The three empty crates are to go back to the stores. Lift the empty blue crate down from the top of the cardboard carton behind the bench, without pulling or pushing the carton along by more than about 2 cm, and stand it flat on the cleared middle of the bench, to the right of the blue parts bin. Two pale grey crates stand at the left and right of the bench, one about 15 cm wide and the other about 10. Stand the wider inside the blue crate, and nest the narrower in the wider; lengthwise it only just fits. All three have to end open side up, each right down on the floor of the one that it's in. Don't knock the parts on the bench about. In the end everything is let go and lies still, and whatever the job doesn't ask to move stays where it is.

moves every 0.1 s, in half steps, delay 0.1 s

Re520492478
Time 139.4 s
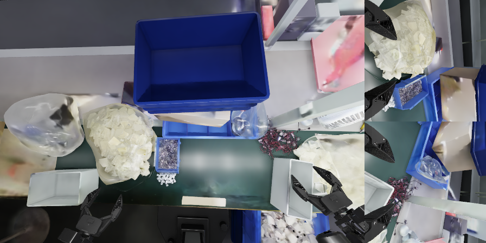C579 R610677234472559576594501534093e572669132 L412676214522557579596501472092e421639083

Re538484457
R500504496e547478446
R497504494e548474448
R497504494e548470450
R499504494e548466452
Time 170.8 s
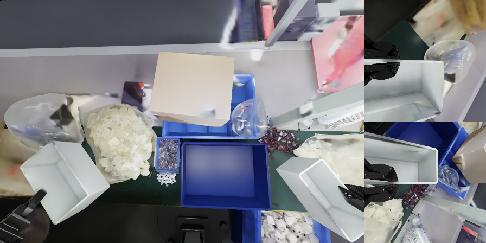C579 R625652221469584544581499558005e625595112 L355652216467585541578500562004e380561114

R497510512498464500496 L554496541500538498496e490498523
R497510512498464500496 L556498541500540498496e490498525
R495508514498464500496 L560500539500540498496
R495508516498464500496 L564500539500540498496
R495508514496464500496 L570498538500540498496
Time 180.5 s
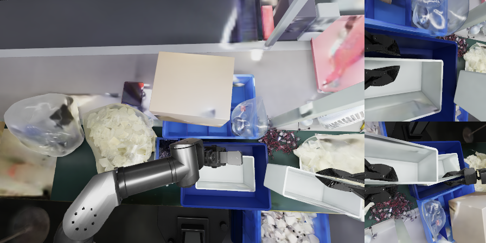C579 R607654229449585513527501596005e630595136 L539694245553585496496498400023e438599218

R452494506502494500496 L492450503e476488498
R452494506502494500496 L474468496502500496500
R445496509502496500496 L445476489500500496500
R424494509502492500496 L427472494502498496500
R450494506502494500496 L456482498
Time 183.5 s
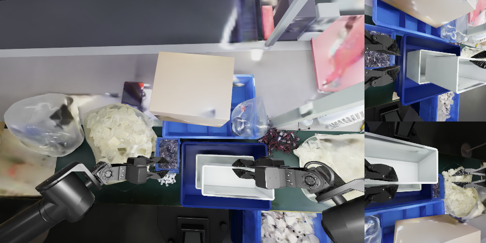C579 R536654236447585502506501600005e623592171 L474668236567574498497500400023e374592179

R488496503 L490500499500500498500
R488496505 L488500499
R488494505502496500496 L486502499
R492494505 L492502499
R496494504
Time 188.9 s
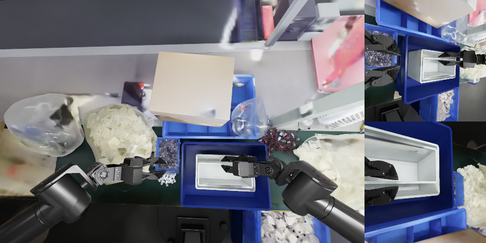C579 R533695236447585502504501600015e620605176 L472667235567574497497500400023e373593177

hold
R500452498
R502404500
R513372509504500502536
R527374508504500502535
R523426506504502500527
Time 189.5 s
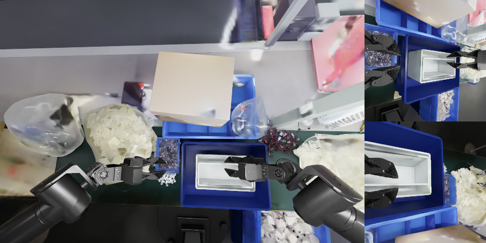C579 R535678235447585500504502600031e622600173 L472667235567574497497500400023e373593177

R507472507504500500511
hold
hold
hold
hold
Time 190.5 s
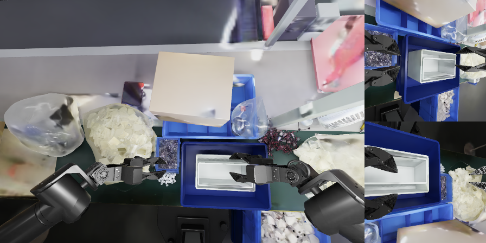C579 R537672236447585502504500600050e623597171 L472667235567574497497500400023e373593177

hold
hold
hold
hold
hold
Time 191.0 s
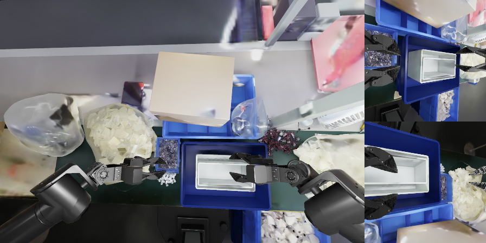C579 R537672236447585502504500600050e623597171 L472667235567574497497500400023e373593177

done
